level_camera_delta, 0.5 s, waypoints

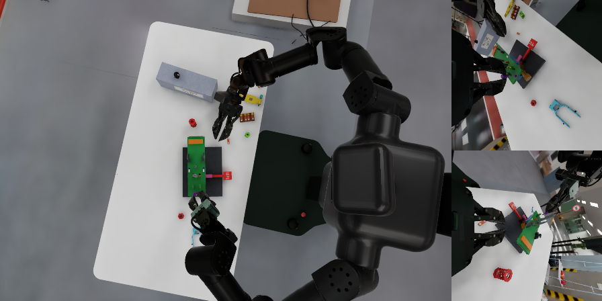R -23 1117 174, -37 48 -80, -79 30 54, 15. L -107 1034 -65, -32 87 37, -73 2 -68, 14. Camera 1193, 1 99 11, 100 -1 0

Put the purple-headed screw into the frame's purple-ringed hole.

R500500500500500500501 L501515502498503501486
